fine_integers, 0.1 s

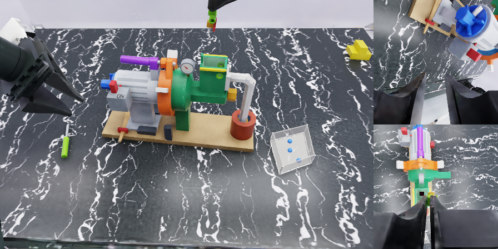R 318 -18 300, 18 75 -63, 98 -11 14, 6. L 241 224 154, 37 -43 -82, 43 -70 57, 30. Camera -104 -8 483, 67 5 -74, 6 -100 -2
31774,-1843,30017,-17931,-17135,-9874,639,24100,22410,15355,24619,7274,3302,2957

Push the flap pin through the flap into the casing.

30742,-3011,27269,-18504,-16838,-7520,0,23415,24961,11606,26804,6452,6108,3074
